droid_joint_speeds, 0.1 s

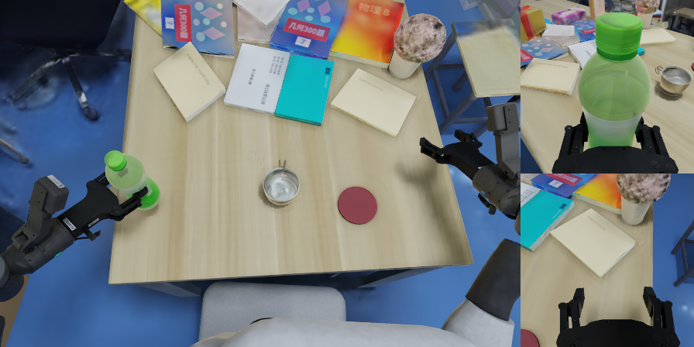R joints 0 9 26 -115 -25 51 60, 471 -334 143, 81 20 -55, 26 -97 2, 72. L joints 53 43 -37 -117 -43 0 -44, 343 293 177, 73 -63 -27, -66 -75 -4, 51. Camera 105 41 831, 37 1 -93, 3 -100 0

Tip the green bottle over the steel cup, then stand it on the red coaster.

[0.00, 0.00, 0.00, 0.00, 0.00, 0.00, 0.00, 0.00, -0.55, 0.09, 0.58, 0.11, 0.47, -0.10, 0.21, 0.85]
